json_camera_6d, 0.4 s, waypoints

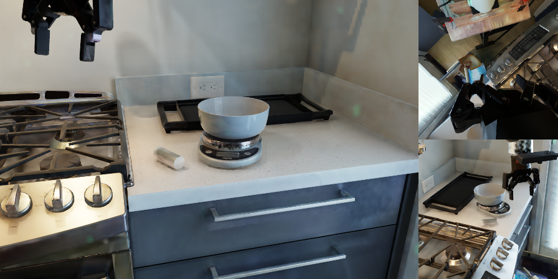R -211 -117 542, -13 97 19, -88 -20 43, 89. Camera 369, 0 -93 -36
{"arm": {"position": [-0.211, -0.117, 0.542], "rotation": [-0.461, 0.115, -0.880, -0.879, -0.201, 0.433], "gripper": 0.089}}

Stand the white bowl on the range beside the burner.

{"arm": {"position": [-0.175, -0.118, 0.606], "rotation": [-0.353, 0.208, -0.912, -0.932, -0.161, 0.324], "gripper": 0.079}}
